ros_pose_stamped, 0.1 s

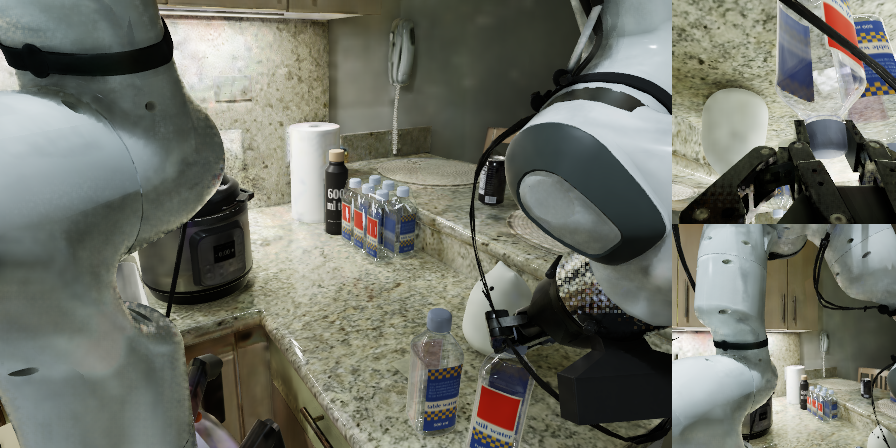R 401 -121 386, 36 55 -76, -81 59 4, 31. Camera -62 -302 706, 64 68 -35, 72 -69 0
pose: {position: {x: 0.4008, y: -0.1206, z: 0.3856}, orientation: {x: -0.421, y: 0.838, z: 0.174, w: 0.301}}
gripper: {position: 0.0312}

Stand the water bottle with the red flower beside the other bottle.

pose: {position: {x: 0.4179, y: -0.1241, z: 0.3973}, orientation: {x: -0.418, y: 0.836, z: 0.161, w: 0.317}}
gripper: {position: 0.0000}
